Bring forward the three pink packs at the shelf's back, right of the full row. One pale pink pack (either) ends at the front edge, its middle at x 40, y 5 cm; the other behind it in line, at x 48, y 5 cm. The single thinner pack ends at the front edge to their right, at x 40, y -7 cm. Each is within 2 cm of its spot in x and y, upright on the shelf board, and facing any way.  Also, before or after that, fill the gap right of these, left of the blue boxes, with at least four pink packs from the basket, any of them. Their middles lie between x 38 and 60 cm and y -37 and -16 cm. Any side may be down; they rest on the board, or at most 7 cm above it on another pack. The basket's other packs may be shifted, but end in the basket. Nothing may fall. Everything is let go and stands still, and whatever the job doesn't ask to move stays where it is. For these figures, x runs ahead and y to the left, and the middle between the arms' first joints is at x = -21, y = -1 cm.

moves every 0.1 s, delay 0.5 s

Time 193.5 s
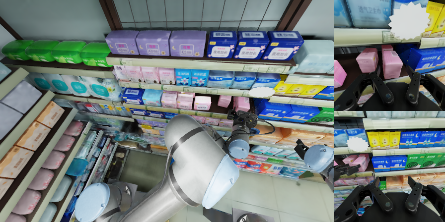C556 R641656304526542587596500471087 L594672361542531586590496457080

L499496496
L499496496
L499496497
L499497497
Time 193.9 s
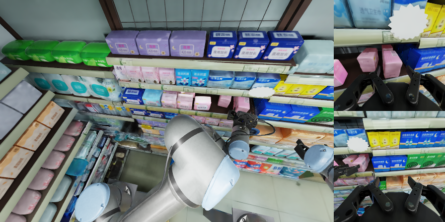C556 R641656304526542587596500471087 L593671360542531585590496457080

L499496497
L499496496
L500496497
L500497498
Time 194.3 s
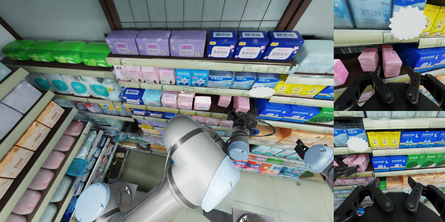C556 R641656304526542587596500471087 L593671359542531586590496457080

L500497499
L500497499
L500497499
L501498499
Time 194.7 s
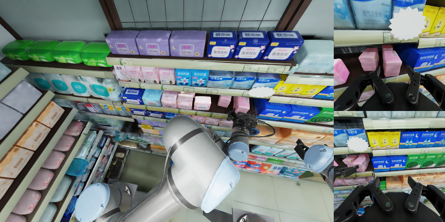C556 R641656304526542587596500471087 L592671358542531586590496457080

hold
hold
hold
hold
L500498490497501502500
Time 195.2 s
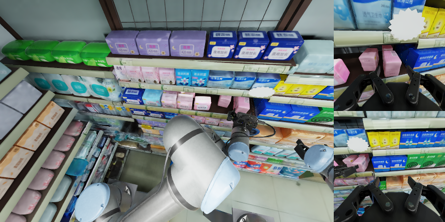C556 R641656304526542587596500471087 L592670358542530586590496457080

L497495467490502507500
L490493444484502512500
L487494446486502512500
L491497471493501506500
L497500492
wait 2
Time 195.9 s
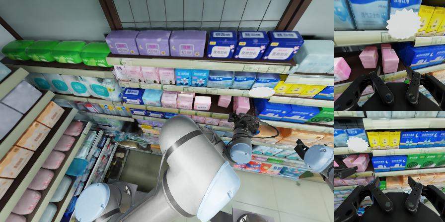C556 R641656304526542587596500471087 L592670354542535584590496457080

hold
hold
L502509500499500502500
L507530498495503506500
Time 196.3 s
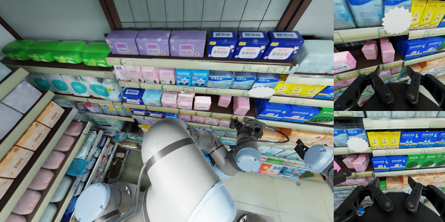C556 R641656304526542587596500471087 L589668340539549578589500455080

L514561494491506512500
L517592489486509518500
L515619483482510523500
L508639473477512526500
L496653463474512527500
L493599474483508517500
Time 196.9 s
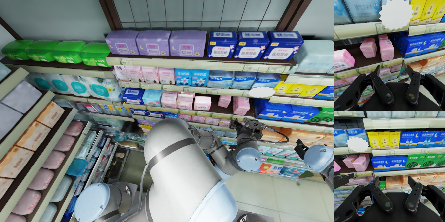C556 R641656304526542587596500471087 L590674339538554575589502454080

L484601468481507518500
L473613456477508520500
L476598461480506518500
L468589457480505516500
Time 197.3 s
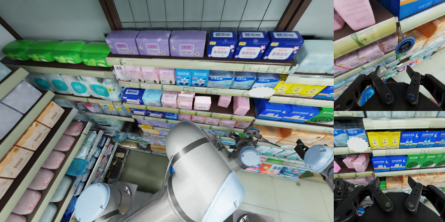C556 R641656304526542587596500471087 L595718332528579554579514440080

L459592449477505518500
L443614430470506522500
L443592435473503520500
L449571444477501516500
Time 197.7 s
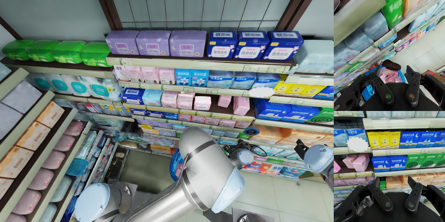C556 R641656304526542587596500471087 L588759318510595528568514428080

L460550457483500512500
L474530473489500507500
L488513489495500504500
L496504497
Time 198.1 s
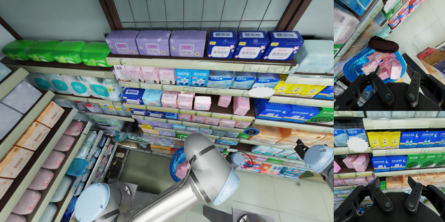C556 R641656304526542587596500471087 L573793298487599498561506421080

hold
hold
hold
hold
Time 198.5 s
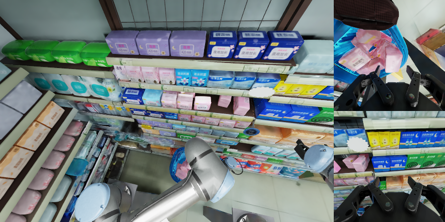C556 R641656304526542587596500471087 L559810283474594479560499420080

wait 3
L498505500501502500508
L496509499501503500508
L495511498501504499508
L496510497500504499500
L497509498500503500500
L497508498500503500500
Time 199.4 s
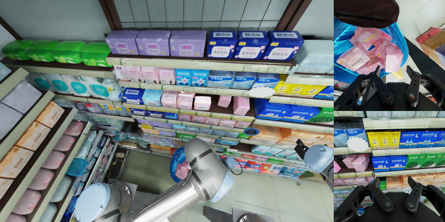C556 R641656304526542587596500471087 L559811283473594478560499420080

L498507498
L498507498
L499507498
L500505498
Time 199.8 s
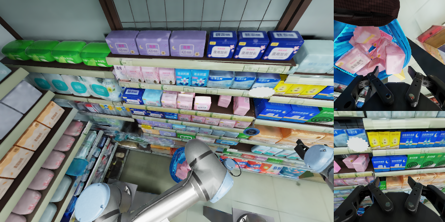C556 R641656304526542587596500471087 L557815282472594480557499418088

L500505498
L500504498
L500504499
L500503499
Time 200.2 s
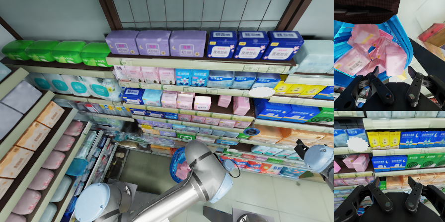C556 R641656304526542587596500471087 L556817282472594480555499416088

L500503499
L501503499
L501503499
L501503499
